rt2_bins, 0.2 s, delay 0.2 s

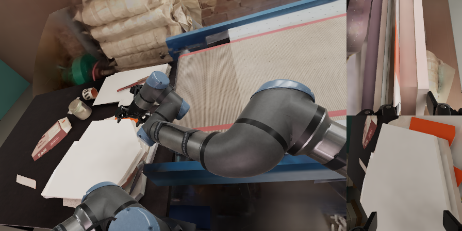R 413 610 263, -23 76 -61, 30 -55 -78, 88. L 103 640 131, 84 54 -3, 0 4 100, 40. Camera -7 5 899, 53 44 -73, 26 -90 -35

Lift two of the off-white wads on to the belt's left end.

0 128 128 127 128 128 128 0 128 129 136 123 129 128 168
